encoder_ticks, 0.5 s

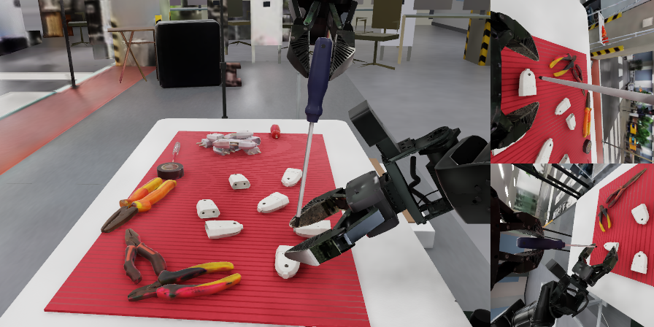R joints -83 -25 79 -106 115 -45 -16, 422 186 295, 8 78 -62, -99 1 -11, 26. L joints -6 56 -46 -115 59 8 41, 463 210 47, 84 -9 -54, -11 -99 0, 86. Camera 483 787 395, 6 -93 -36, -100 -6 0
1098,1763,2945,844,3353,1537,1870,26,1982,2687,1524,735,2719,2136,2516,86

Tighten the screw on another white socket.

1059,1779,2994,909,3451,1617,1699,0,1986,2648,1506,805,2681,2108,2484,83
